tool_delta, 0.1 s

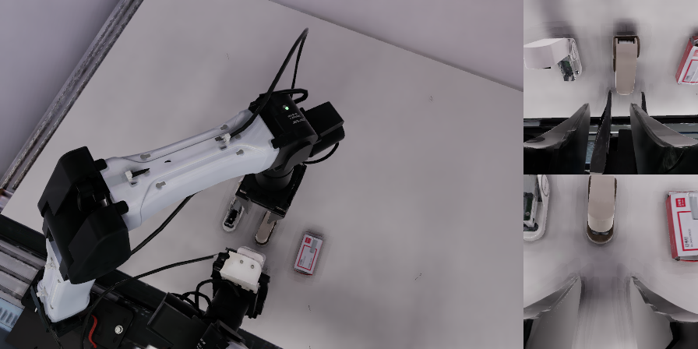R -13 732 59, 38 47 80, 92 -9 -38, 45. L 5 668 156, -4 100 -6, 90 0 -43, 33. Camera 759, 1 95 31, 100 -1 0

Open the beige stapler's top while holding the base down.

R521502499501507509501 L496515513501504497499
